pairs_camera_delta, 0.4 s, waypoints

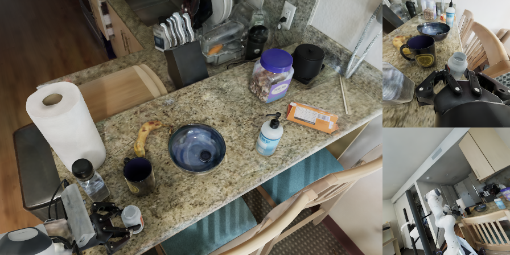R -160 248 728, 73 -3 68, 53 66 -54, 50. Camera 788, 0 -61 -79

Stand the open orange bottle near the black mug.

position x=-5 y=-1 z=+13 rotation rx=+1.8 ry=+1.2 rz=-0.7 grip=-40
